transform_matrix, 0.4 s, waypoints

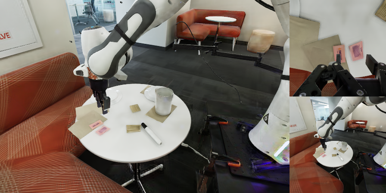R 680 -25 104, 4 2 -100, -74 67 -2, 50. Camera 375 496 566, 17 -81 -57, -98 -21 1
matrix: -0.674 -0.738 0.037 0.680 -0.738 0.675 0.017 -0.025 -0.038 -0.016 -0.999 0.104; gripper: 0.050

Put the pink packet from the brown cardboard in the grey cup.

matrix: -0.564 -0.826 -0.003 0.724 -0.826 0.564 -0.002 -0.016 0.003 0.001 -1.000 0.076
